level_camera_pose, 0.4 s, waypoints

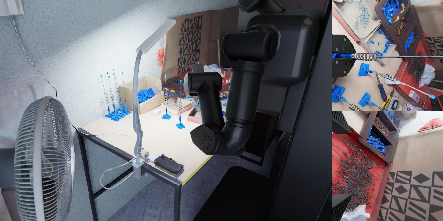R 354 476 1518, -79 58 20, 24 1 97, 108. L 175 535 1132, 8 64 77, 99 -10 -3, 8. Camera 626, 0 47 88, 100 -1 0
R589619630421558520524501597108 L544634533508564577599490497008

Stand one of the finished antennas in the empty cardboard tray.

L543639534508564577600490497000
